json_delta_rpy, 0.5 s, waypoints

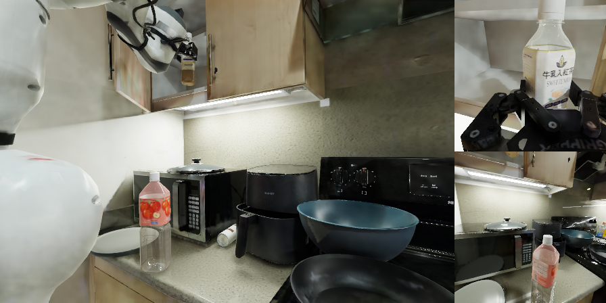R 690 329 715, 97 23 -5, 23 -97 -1, 65. Camera -39 -291 316, 86 51 0, 51 -86 -1

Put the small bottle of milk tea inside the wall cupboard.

{"arm": {"position": {"x": 46.7, "y": 17.7, "z": -1.7}, "rotation": {"roll": -0.6, "pitch": -0.4, "yaw": 1.1}, "grip": 0.31}}
